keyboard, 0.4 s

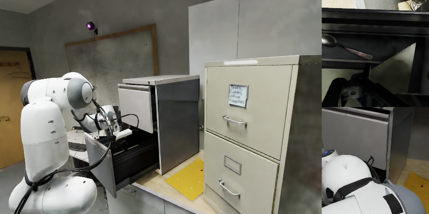R -286 552 936, 18 97 -15, -73 3 -68, 83. Camera 760, -1 24 97, 100 5 0

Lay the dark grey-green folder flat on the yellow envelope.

> d2 f29 i1 l1
